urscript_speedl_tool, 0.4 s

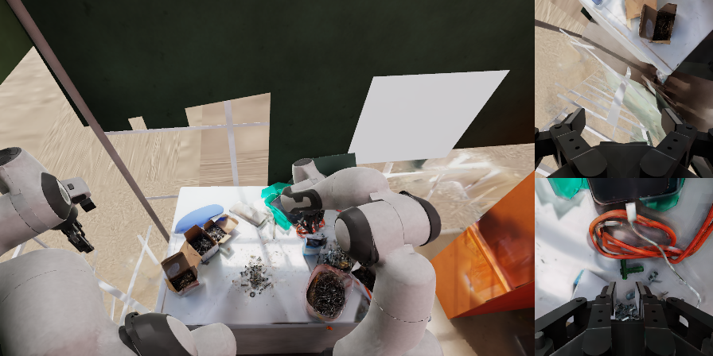R 213 1050 587, 22 93 -30, 82 -1 58, 22. L -501 731 373, 0 100 0, 66 0 -75, 85. Camera 1120, 1 77 63, 100 -2 0

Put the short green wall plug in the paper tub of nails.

speedl(in_tool([0.000, 0.000, 0.001, 0.00, 0.00, 0.00]), a=5) # right
rq_move(189) # right
speedl(in_tool([0.000, 0.000, 0.000, 0.00, 0.00, 0.00]), a=5) # left
rq_move(0) # left
